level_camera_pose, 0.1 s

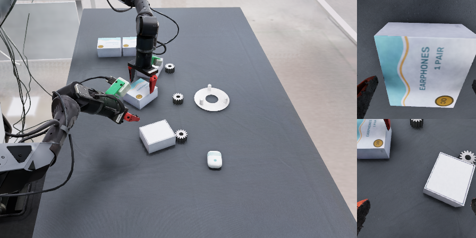R -143 675 699, 44 71 55, 78 0 -63, 99. L -114 756 932, -10 99 -13, 78 0 -62, 99. Camera 820, 3 71 71, 100 -4 0
R464669425544571555578500437099 L471689483490599487578500438099

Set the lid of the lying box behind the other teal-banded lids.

R464669425544571555578500437100 L471694482489599487579500438100
